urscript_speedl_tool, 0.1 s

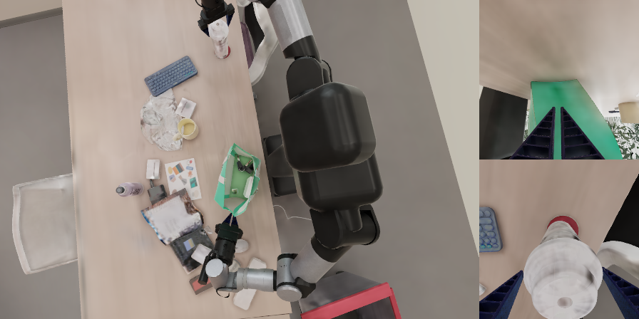R -99 916 699, -1 100 2, 86 0 51, 102. L -31 1020 -161, 16 74 65, -97 0 24, 10. Camera 1094, 0 100 10, 100 0 0

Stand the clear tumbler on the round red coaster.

speedl(in_tool([0.003, -0.010, -0.006, 0.03, 0.01, 0.02]), a=5) # right
rq_move(0) # right
speedl(in_tool([0.000, 0.000, 0.000, 0.00, 0.00, 0.00]), a=5) # left
rq_move(234) # left
